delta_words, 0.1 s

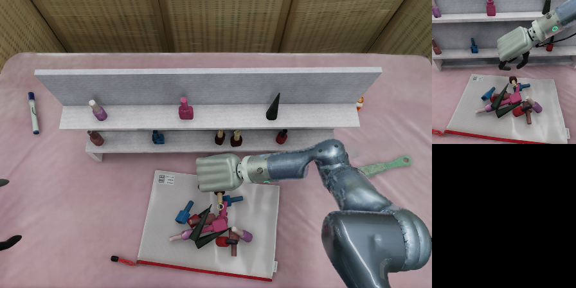R 10 775 200, 14 97 -19, -99 12 -10, 21, tips -26 96 110, -47 120 133, -43 80 86, -55 81 70, -70 83 57. L -403 629 100, 56 70 45, -11 -48 87, 101, tips 10 69 140, 18 160 137, 25 80 89, 38 82 73, 54 83 61. Camera 857, 0 93 36, 100 0 0

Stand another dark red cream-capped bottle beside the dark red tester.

R left 1 down 6 near 8 tipaway 0 open 8t500500500i500500500 L close 1
